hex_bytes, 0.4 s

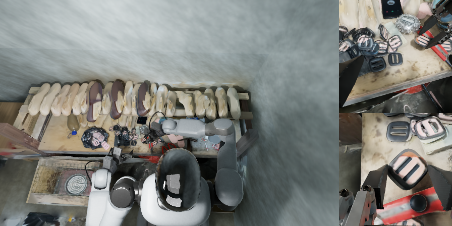R -191 1290 492, -65 76 -3, 10 12 99, 50. L -290 1174 395, 25 57 78, 95 -1 -30, 98. Camera 1340, 0 87 49, 100 0 0

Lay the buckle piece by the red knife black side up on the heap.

9437776F68B3AEAB9BBD7800809802801800800000
